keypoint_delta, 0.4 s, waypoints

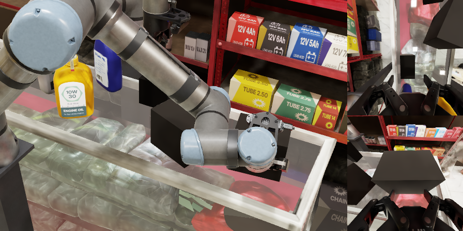R 248 837 898, 20 74 64, 95 1 -31, 87. L -29 740 1230, -1 100 0, -44 0 -90, 88. Camera 894, 2 61 79, 100 -3 0

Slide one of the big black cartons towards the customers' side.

R504497536513501502508501489 L497480502499501500499501500
